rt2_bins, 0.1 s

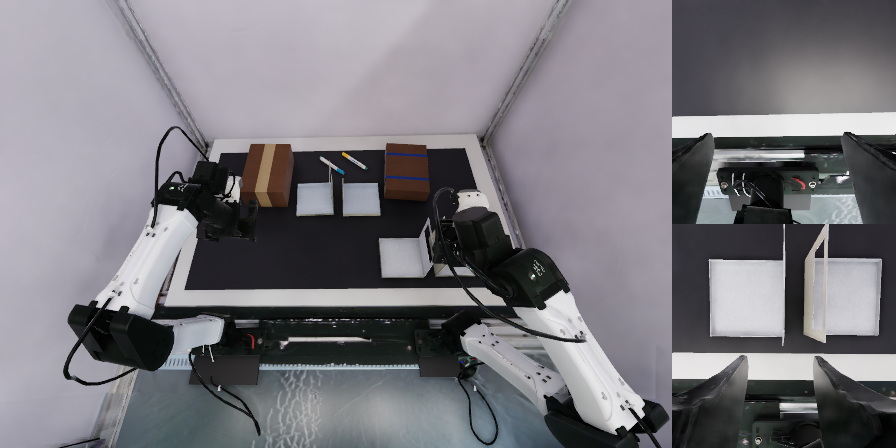R 183 -257 244, 72 0 -69, 3 -100 2, 46. L 242 277 189, 32 1 -95, -2 -100 -1, 91. Camera -101 -15 855, 49 3 -87, 1 -100 -3

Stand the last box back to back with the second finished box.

0 128 128 129 128 127 128 119 128 128 128 128 128 128 3
